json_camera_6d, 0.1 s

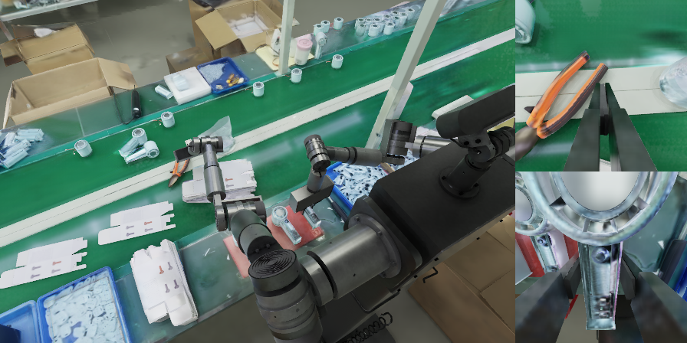R 183 144 1194, -2 56 83, 88 -39 29, 30. L -291 -76 1402, -25 6 97, 90 -34 26, 0. Camera 1137, 0 -60 -80
{"right": {"position": [0.183, 0.144, 1.194], "rotation": [-0.483, -0.727, 0.487, 0.875, -0.390, 0.286], "gripper": 0.030}, "left": {"position": [-0.291, -0.076, 1.402], "rotation": [-0.346, -0.937, -0.037, 0.903, -0.344, 0.256], "gripper": 0.000}}

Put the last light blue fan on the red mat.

{"right": {"position": [0.183, 0.146, 1.199], "rotation": [-0.482, -0.727, 0.489, 0.876, -0.389, 0.284], "gripper": 0.000}, "left": {"position": [-0.291, -0.076, 1.402], "rotation": [-0.345, -0.938, -0.038, 0.904, -0.343, 0.256], "gripper": 0.000}}
